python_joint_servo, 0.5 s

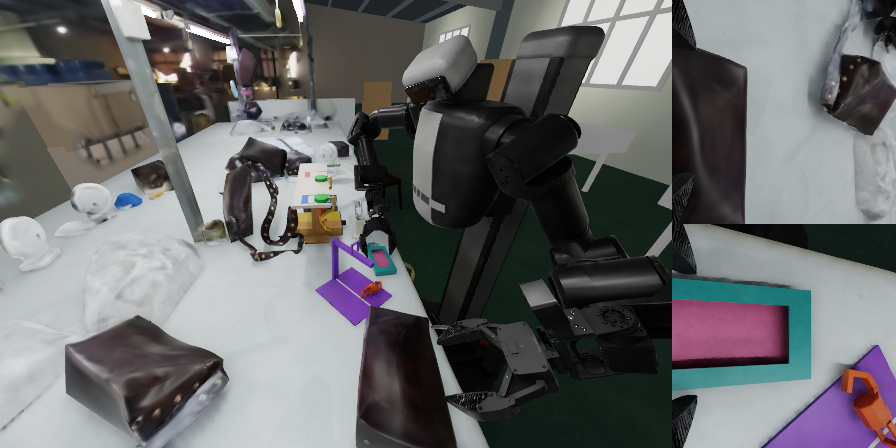R joints 114 -112 -60 -137 -33 33 4, 166 -108 7, 2 51 -86, 100 -3 0, 92. L joints 32 7 61 -139 2 45 -78, 264 444 209, 75 -33 -57, -38 -92 3, 92. Camera 482 658 662, -15 -84 -52, -98 18 -1
right.servo_j([1.987, -1.955, -1.046, -2.391, -0.580, 0.569, 0.066])
right.gripper.move(0.092)
left.servo_j([0.566, 0.130, 1.066, -2.432, 0.028, 0.785, -1.359])
left.gripper.move(0.092)

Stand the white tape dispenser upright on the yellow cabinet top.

right.servo_j([1.955, -1.917, -1.058, -2.454, -0.598, 0.609, 0.084])
